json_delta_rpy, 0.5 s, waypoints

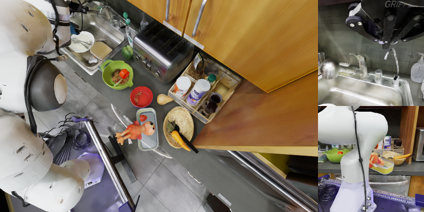R 438 704 272, 64 44 -63, 56 -83 -1, 0. Camera 365 -107 806, 17 23 -96, 83 -56 1

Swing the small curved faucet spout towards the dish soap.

{"arm": {"position": {"x": 12.5, "y": 13.9, "z": -12.1}, "rotation": {"roll": -0.6, "pitch": -0.1, "yaw": -0.6}}}
